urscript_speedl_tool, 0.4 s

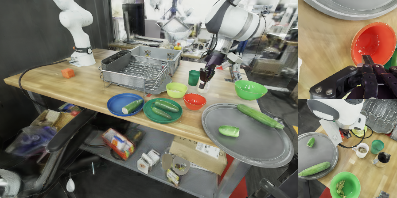R 267 330 621, -25 95 -20, -66 -31 -68, 1. Camera 436, 1 55 83, 100 -2 0

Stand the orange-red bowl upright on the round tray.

speedl(in_tool([0.007, -0.044, 0.057, 0.02, 0.07, 0.04]), a=5)
rq_move(139)
